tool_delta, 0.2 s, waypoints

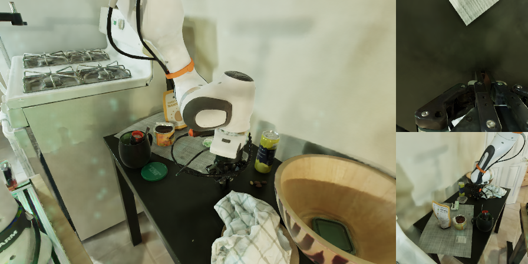R 101 487 476, 0 100 1, 92 0 38, 10. Camera 505, 2 53 85, 100 -4 0

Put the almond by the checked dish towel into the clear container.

R501500500500499500490
